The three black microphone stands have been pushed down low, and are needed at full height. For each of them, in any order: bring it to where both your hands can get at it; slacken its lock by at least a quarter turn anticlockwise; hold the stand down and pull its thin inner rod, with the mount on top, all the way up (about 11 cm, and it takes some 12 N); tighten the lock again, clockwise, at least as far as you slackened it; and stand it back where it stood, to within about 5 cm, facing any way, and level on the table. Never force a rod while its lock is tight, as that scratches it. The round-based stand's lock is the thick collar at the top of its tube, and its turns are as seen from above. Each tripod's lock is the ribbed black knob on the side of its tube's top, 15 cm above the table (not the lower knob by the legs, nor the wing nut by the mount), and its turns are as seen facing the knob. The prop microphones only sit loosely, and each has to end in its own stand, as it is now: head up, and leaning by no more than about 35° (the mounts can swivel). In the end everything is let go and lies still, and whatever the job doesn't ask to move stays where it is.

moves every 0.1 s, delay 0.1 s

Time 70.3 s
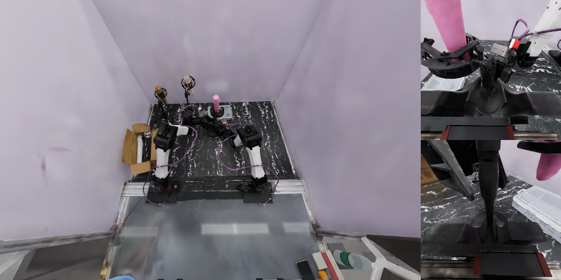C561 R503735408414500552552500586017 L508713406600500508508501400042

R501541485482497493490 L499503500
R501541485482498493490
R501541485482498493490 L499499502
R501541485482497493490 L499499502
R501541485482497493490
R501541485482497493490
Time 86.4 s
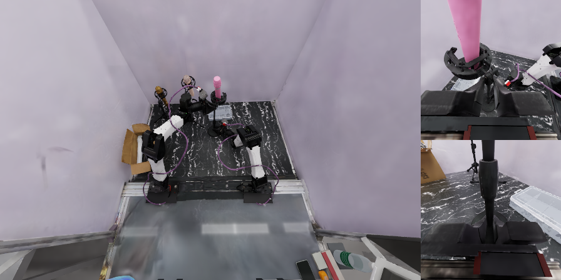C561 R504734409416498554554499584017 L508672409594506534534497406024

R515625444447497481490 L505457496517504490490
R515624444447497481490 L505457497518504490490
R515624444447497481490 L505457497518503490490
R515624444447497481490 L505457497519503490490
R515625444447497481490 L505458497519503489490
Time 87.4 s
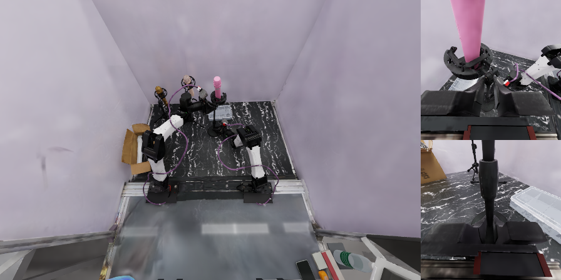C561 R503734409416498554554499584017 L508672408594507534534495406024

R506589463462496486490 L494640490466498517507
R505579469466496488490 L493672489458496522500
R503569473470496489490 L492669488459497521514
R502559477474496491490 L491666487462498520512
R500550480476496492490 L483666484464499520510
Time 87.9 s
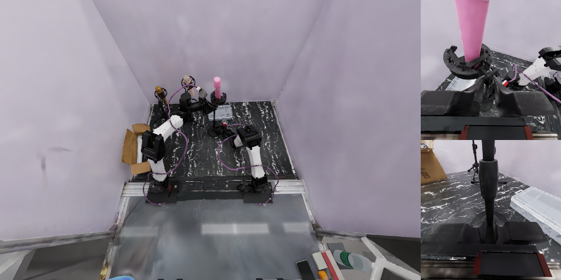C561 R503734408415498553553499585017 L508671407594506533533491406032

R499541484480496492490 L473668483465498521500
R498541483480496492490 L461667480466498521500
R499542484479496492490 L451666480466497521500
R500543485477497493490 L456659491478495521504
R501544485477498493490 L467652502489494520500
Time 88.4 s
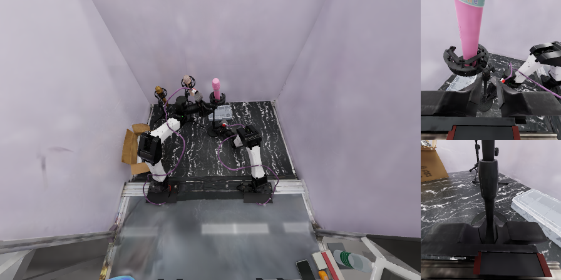C561 R503734408415498552552498585017 L503669401596500528528496404038

R499541484481496492490 L475656514491490521508
R499541484481496492490 L477667521488487522506
R499541485481496492490 L479676524478485523500
R499541484481496492490 L480678524470485524500
R499541484481496492490 L481677525465484524500
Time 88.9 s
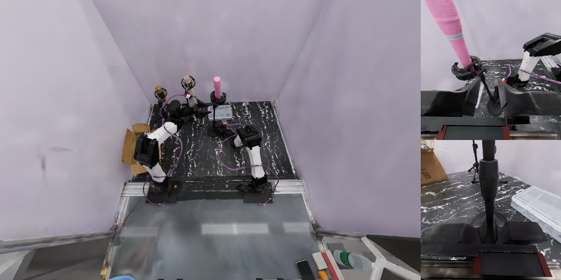C561 R503735408415498553553500585017 L500663397597488522524523406046

R499541484481496492490 L481679525462484524500
R499541484481496492490 L481681525460483524500
R499541485481496492490 L481681525459483524500
R499541484481496492490 L482679524459484524500
R499541484481496492490 L485669521460485522500
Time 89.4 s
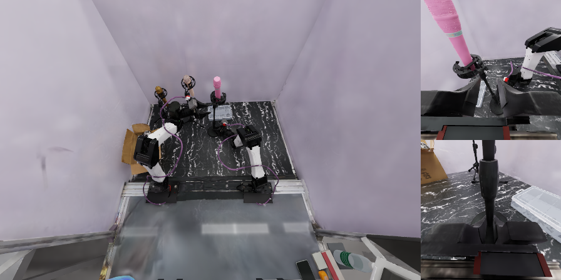C561 R503735408415498553553500585017 L498666398597488524526526407046

R499541484481496492490 L489657516461488521500
R499541485481496492490 L491638509464490518500
R499541485481496492490 L492614503470492515500
R499541485481496492490 L493591498475495512500
R499541484481496492490 L495569495479497509500
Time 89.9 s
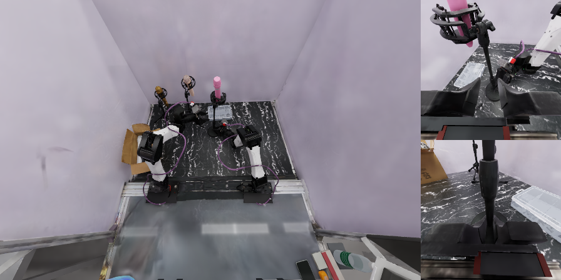C561 R503735408415498553553500585017 L495693404594506534533512407046

R499541484481496492490 L498546495485499505500
R499541484481496492490 L499526495490500503500
R499541484481496492490 L501511496495501501500
R499541484481496492490 L501502497
R499541484481496492490 L502498498
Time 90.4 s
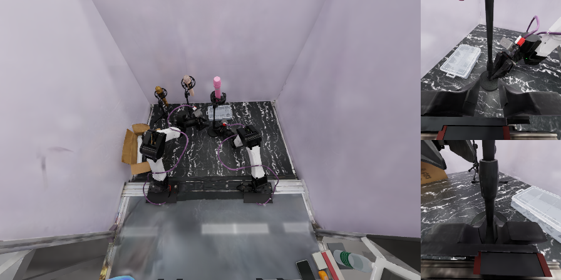C561 R503735408415498553553500585017 L494708403592518536536500407046

R499541485481496492490 L502497498
R499541485481496492490 L502497499
R499541484481496492490 L501497499
R499541484481496492490 L501498499
R499541484481496492490 L501498499
R499541484481496492490 L502498499
R499541485481496492490 L501498499
R499541484481496492490 L501498500
R499541485481496492490 L501498500
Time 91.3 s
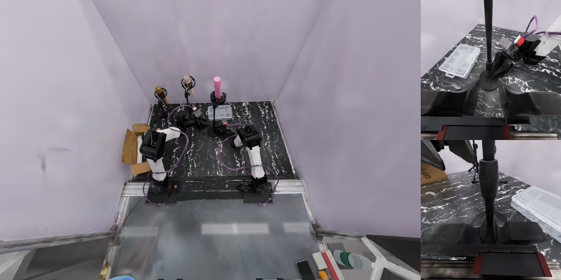C561 R503735408415498553553500585017 L494708403592518535535500406046

R499541484481496492490 L501498501
R499541484481496492490 L500498501
R499541484481496492490 L501492511505489495500
R499541485481496492490 L503486521508478491500
R499541484481496492490 L506491523510466488500
R499541484481496492490 L511496521510459485500
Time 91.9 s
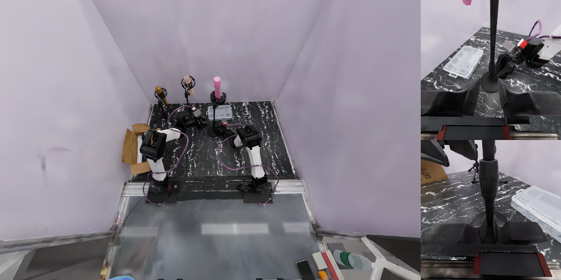C561 R503735408415498553553500585017 L494707405589513543543501410046

R499541484481496492490 L513506517508457488500
R499541484481496492490 L511512517507456490500
R499541485481496492490 L507508519505459494500
R499541484481496492490 L504505520504462497500
R499541484481496492490 L503498518503472497500
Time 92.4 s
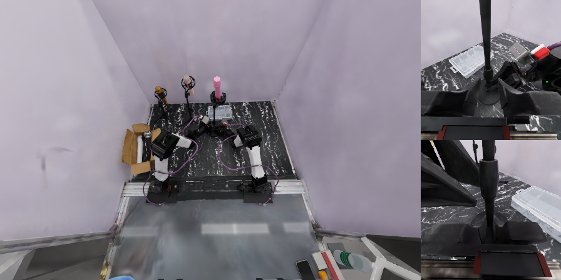C561 R503735408415498553553500585017 L505716405567506574574500432046

R499541484481496492490 L506489517505480497500
R499541485481496492490 L503484514505486496500
R499541485481496492490 L499484511505490497500
R499541485481496492490 L497486508504493497500
R499541484481496492490 L498487507504495497500
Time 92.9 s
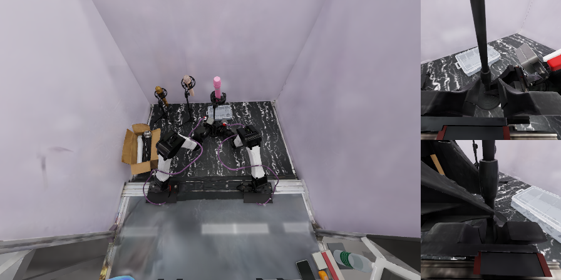C561 R503735408415498553553500585017 L507718408554506584584501446046

R499541484481496492490 L499487506504496497500
R499541484481496492490 L499487506503496497500
R499541485481496492490 L500488504503497498500
R499541484481496492490 L500491503502498498500
R499541484481496492490 L501495500
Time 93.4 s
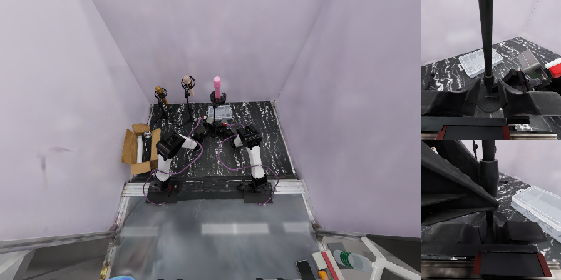C561 R503735408415498553553500585017 L506715409551503586586501449046

R499541484481496492490 L501497499
R499541484481496492490 L501498499
R499541485481496492490
R499541485481496492490
R499541484481496492490
R499541484481496492490 L500499499500500500460
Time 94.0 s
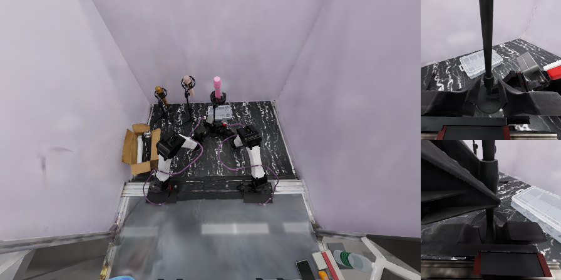C561 R503735408415498553553500585017 L506715410550502586586501450046

R499541484481496492490 L500500499500500500460
R499541485481496492490 L500499500500500500466
R499541484481496492490 L500500500500500501477
R499541484481496492490 L500500500500500500477
R499541485481496492490 L500500500500500500477
R499541484481496492490 L508500493500513501490
R499541484481496492490 L517500485500527501490
R499541484481496492490 L517501480499542501490
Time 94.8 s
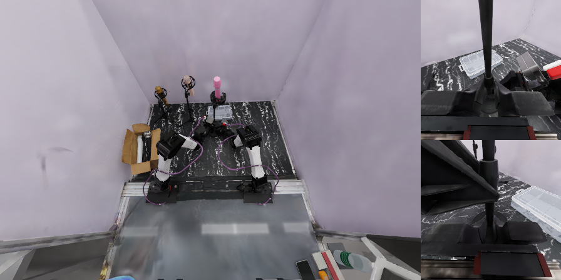C561 R503735408415498553553500585017 L507715409552502585585501448024

R499541484481496492490 L519502473499554501490
R499541484481496492490 L515503470498559501490
R499541484481496492490 L512504469497559501490
R499541485481496492490 L509504470497559500490
R499541485481497492490 L505505470496558500490
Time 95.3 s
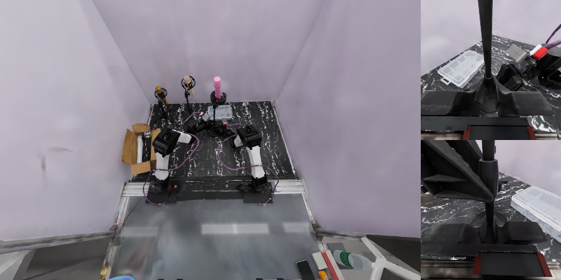C561 R503735408415498553553500585017 L508715409586503551551500414024

R500541485481497492490 L502504474496556499490
R499541485481497492490 L499503478496553499490
R500541485481497492490 L499501489498541500490
R500541485481496492490 L499499498499528500490
R500541485481497492490 L500499499499516500490
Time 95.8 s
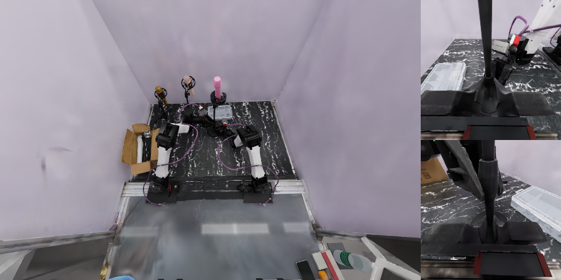C561 R503735408415498553553500585017 L509715407600501496496500400024

R500541485481496492490 L499499499499508500490
R499541484481496492490 L499499500499503500519
R499541485481496492490 L499499500499502500519
R498541484481496492490 L499499501499501500518
R499541484481496492490 L499503499
